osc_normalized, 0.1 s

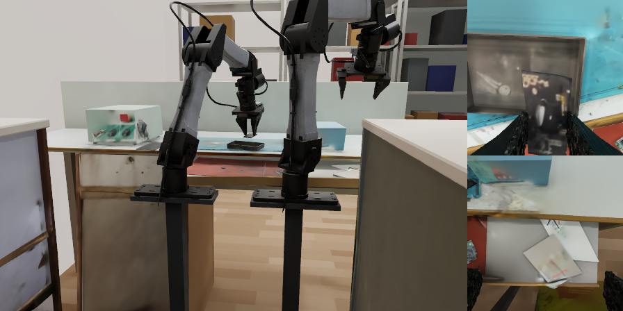R 275 -340 255, 48 2 -88, 2 -100 -1, 94. L 417 -3 112, 21 -7 -98, -24 -97 2, 32. Camera -828 -113 300, 97 13 -21, 14 -99 0

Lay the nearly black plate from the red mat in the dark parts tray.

[0.000, 0.000, 0.000, 0.000, 0.000, 0.000, -1.00, 0.017, -0.016, -0.020, 0.002, -0.003, 0.009, 0.41]
